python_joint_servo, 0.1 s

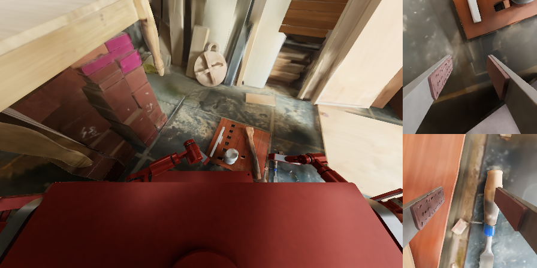R joints 114 -45 -128 -61 49 48 18, 424 -560 71, 35 -7 -94, -21 -98 -1, 67. L joints -101 -112 153 -72 4 86 -22, 398 13 180, 16 -14 -98, -68 -73 0, 45. Torso joints 160. Base. Camera 115 2 928, 53 0 -85, 0 -100 0
right.servo_j([1.995, -0.785, -2.231, -1.063, 0.857, 0.836, 0.313])
right.gripper.move(0.067)
left.servo_j([-1.771, -1.955, 2.665, -1.263, 0.074, 1.494, -0.379])
left.gripper.move(0.045)
torso.move(0.160)
base.move(0.000, 0.000, 0.000)

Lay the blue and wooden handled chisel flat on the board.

right.servo_j([1.938, -0.727, -2.257, -1.060, 0.887, 0.785, 0.346])
base.move(0.000, 0.000, -0.010)
